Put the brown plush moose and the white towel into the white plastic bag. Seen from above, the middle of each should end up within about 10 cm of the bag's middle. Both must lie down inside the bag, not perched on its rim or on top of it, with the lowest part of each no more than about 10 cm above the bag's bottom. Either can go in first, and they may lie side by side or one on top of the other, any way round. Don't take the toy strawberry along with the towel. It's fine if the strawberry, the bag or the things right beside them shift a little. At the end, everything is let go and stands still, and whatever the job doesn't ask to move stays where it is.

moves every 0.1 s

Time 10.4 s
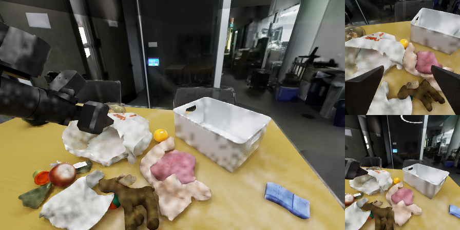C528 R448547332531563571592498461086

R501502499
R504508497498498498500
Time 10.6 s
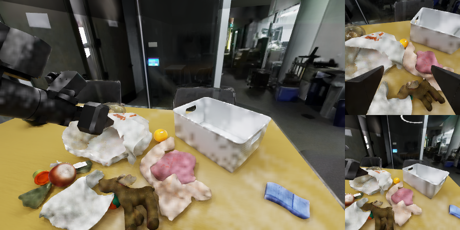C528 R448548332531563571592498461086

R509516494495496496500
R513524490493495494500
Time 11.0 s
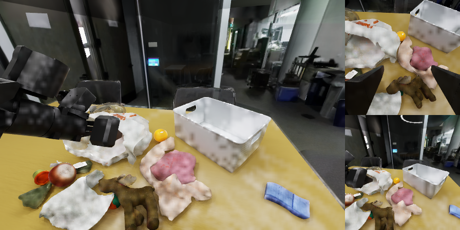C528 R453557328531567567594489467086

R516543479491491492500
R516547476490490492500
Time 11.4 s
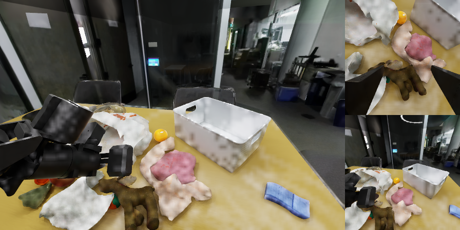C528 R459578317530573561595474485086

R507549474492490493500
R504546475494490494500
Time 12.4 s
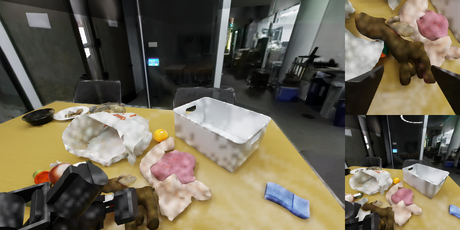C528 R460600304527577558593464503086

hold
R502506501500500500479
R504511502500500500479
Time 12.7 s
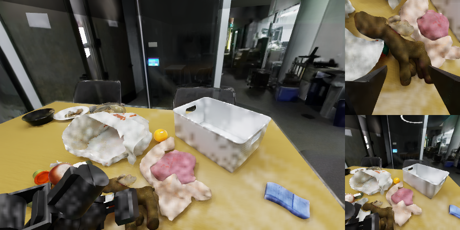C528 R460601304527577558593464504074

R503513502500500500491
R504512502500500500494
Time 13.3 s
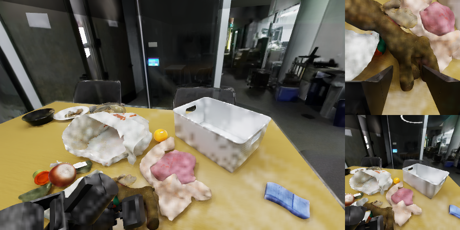C528 R463609306527577558593464503051

R505511503
R505513503
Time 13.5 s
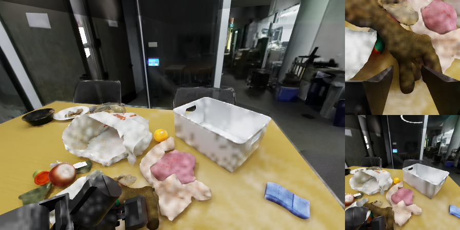C528 R464611306527577558593464503050

R504510502
R503508502
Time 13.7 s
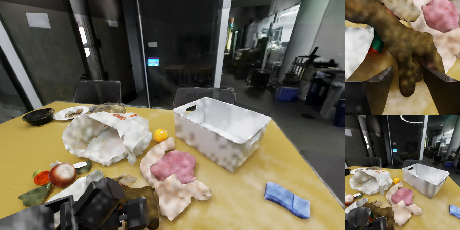C528 R465613307527577558593464503050

R502506501
R501504501
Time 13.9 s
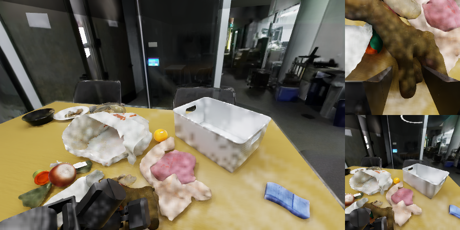C528 R465614307527577558593464503050

R501502501500500500460
R500501500500500500460
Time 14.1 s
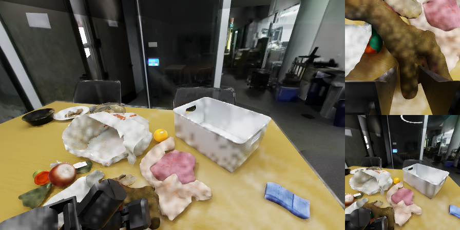C528 R465614307527577558593464503028

R500500499500500500464
R500500500500500500479
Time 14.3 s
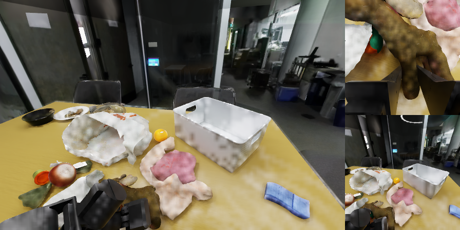C528 R465614307527577558593464503021

R500500500500500500479
R501500500500500501479
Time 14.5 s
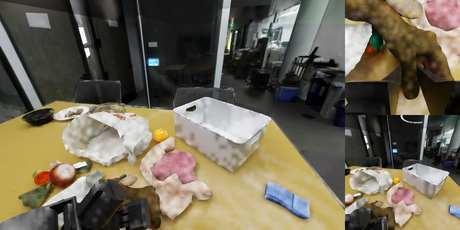C528 R465614307527577558593464504021

R500494500
R500488500
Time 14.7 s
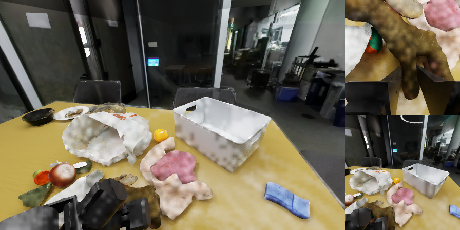C528 R465613307527577558594465504021

R500485500
R501485500
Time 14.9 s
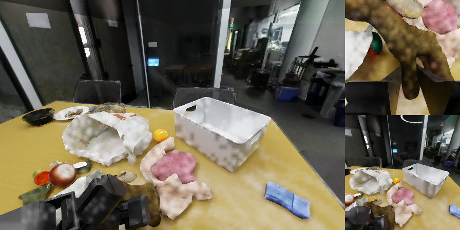C528 R465610307527577558594465504021

R500485500
R500485500
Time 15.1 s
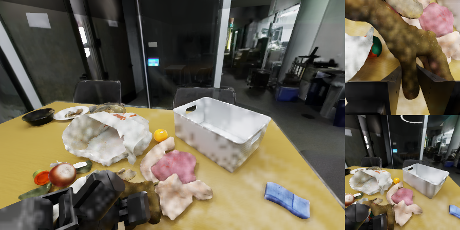C528 R465607307527577558594465504021

R499485501
R499485501
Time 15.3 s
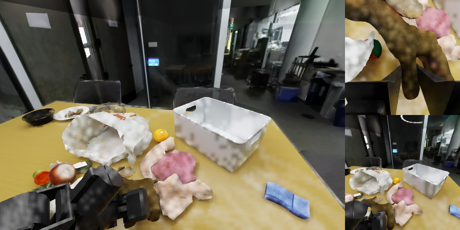C528 R465605307527577558593465504021

R499486501
R498486501
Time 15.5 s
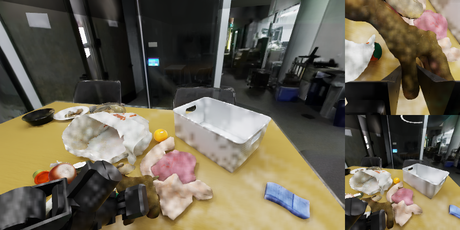C528 R465601307527577558593464504021

R498486502499499501490
R498486502
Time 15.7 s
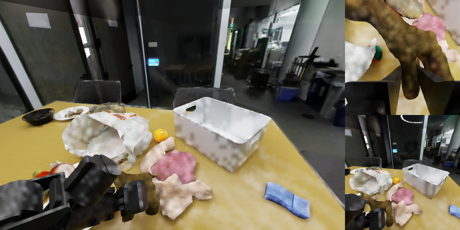C528 R465599308526577558593465504021

R497487503499498501490
R496487503499497501490
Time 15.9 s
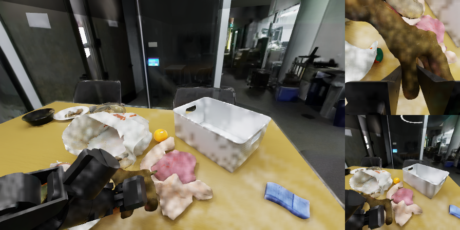C528 R464595308525578558594465506021

R496486503499497501490
R497487503
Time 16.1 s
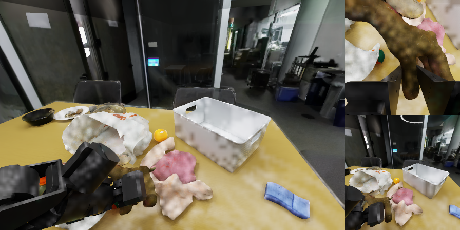C528 R463593309523578558594466508021

R498492502
R499498501
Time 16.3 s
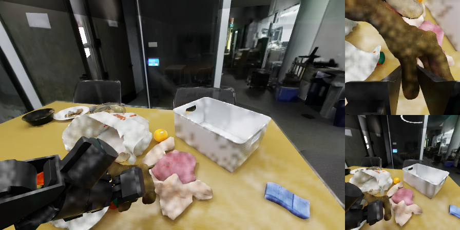C528 R463591310523578558594466508021

hold
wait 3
R499498502500499501490
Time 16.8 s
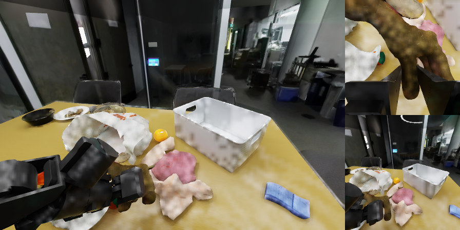C528 R463591310523578558594466508021

R497496509499497502490
R492491519498494504490
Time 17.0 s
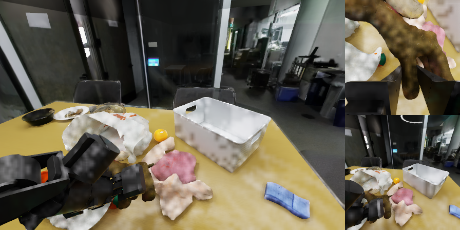C528 R462590312520579558594468511021

R488488527498492505490
R483486534497490506490
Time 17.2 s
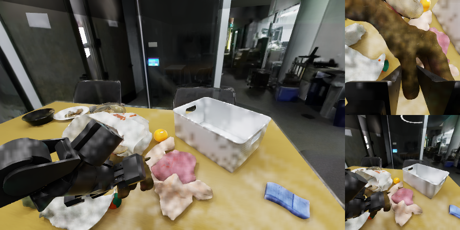C528 R460589316515580557594471516021

R478485539496488507490
R471486542496486508490
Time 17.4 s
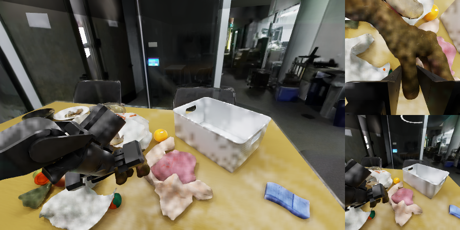C528 R454585326504583556594477527021

R466488543495486509490
R462491542494486508490
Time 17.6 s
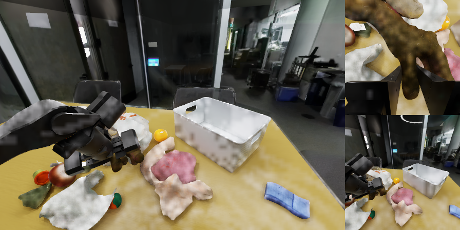C528 R447583335494585553592484537021

R458494540493486507490
R456497536493487507490
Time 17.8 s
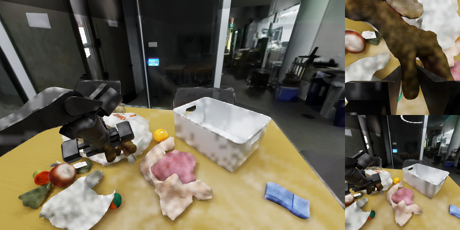C528 R439582343485587547588490546021

R456499531494488506490
R459501525494489505490
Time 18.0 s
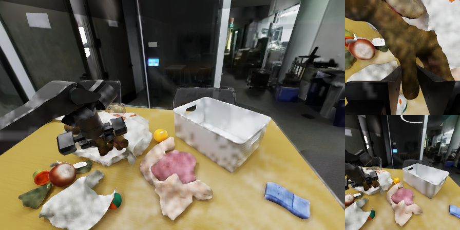C528 R430582349478588542584496554021

R464503518495491504490
R472503513496493503490
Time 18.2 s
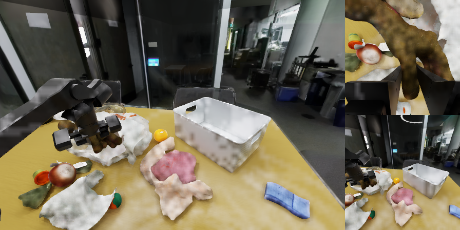C528 R423583353473589537581500559021

R484502507498496501490
R494500503
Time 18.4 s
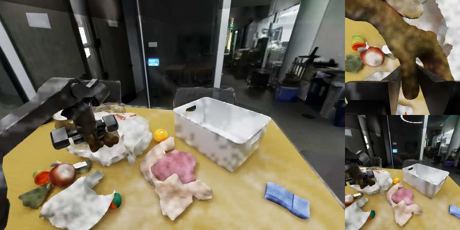C528 R420583354471589536579501561021

hold
hold
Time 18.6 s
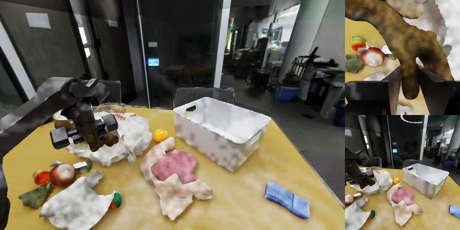C528 R420583354472589536579501561021

hold
hold
R498505503499501501490
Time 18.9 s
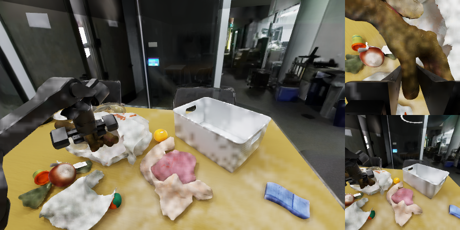C528 R420583354472589536580501560021

R497509507
R495511509499502501490
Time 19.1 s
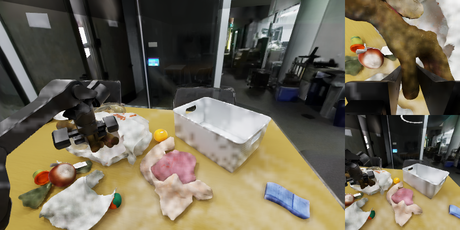C528 R420585356471589535580502560021

R495510509
R495510509500502501490
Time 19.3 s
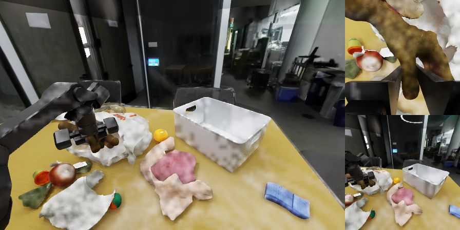C528 R419587357471589535581503558021

R495510509
R496511509499502501490
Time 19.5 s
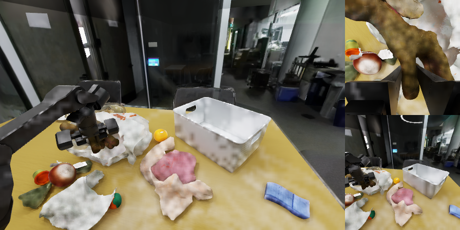C528 R418589359471589536582503558021

R496510508499502501490
R496510508499502501490
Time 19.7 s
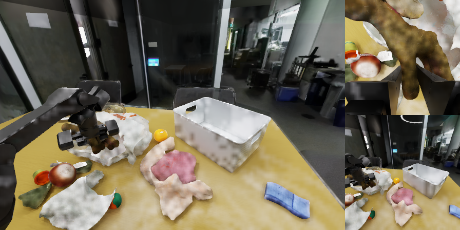C528 R417592361471589535583504556021

R496510509500502501490
R495511510500502501490
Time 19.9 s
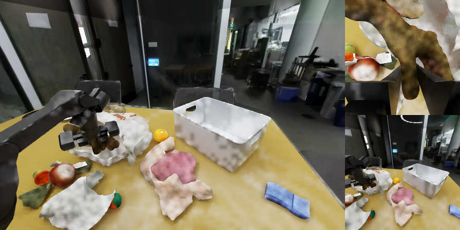C528 R416594363471589536583505555021

R495510509
R495509509499501501490
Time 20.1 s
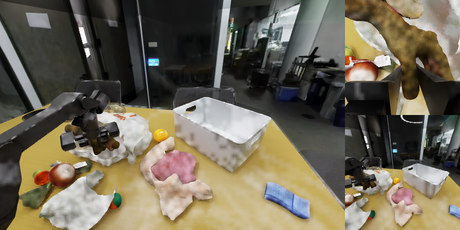C528 R415596364471589536584506554021

R496509510
R496509511499502501490
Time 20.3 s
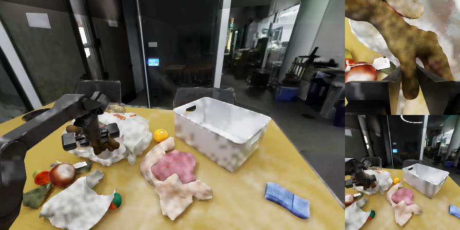C528 R414598366471589535584507554021

R496507510
R496507511499501500490
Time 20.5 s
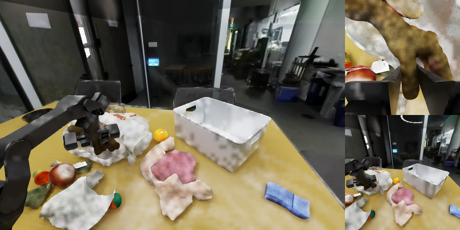C528 R414599369471589535585507552021

R496507511498500500490
R496508512
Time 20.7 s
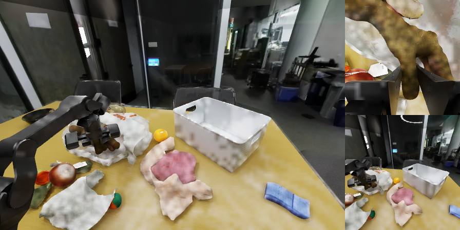C528 R413601371471590534585508553021

R497508510499501501490
R498508511503504501490
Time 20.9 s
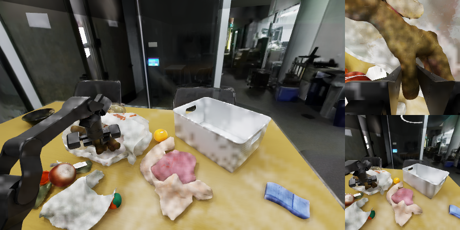C528 R412603373471589534585508551021

R500508512506506501490
R501508512507506501490
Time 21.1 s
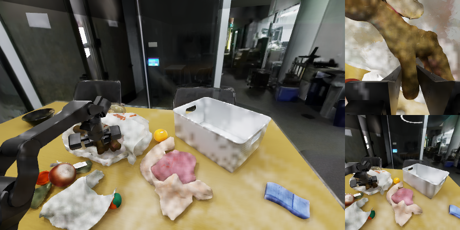C528 R413605375472588539587507548021

R502508511507506501490
R503507512508507501490
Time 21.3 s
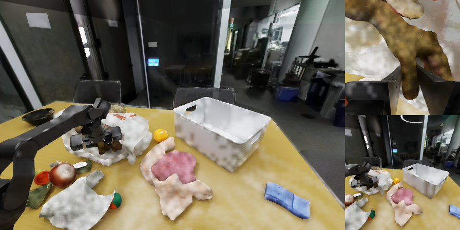C528 R413607377473586544590505544021

R503508511508507502490
R505507511506509499490
